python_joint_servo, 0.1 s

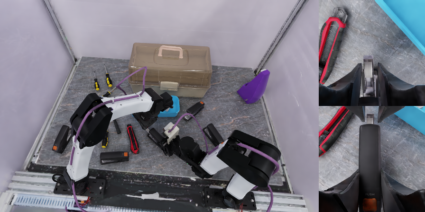R joints 54 96 15 63 4 1, 218 -14 48, 60 73 -32, 77 -64 0, 29. L joints -45 119 89 -65 -26 -96, 291 70 50, 24 37 -90, 77 -64 -5, 23. Camera -127 -19 854, 55 3 -83, 7 -100 1
right.servo_j([0.950, 1.682, 0.258, 1.094, 0.075, 0.015])
right.gripper.move(0.029)
left.servo_j([-0.793, 2.069, 1.548, -1.143, -0.456, -1.676])
left.gripper.move(0.023)

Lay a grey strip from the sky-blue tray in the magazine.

right.gripper.move(0.000)
left.servo_j([-0.776, 2.039, 1.619, -1.244, -0.458, -1.657])
left.gripper.move(0.022)
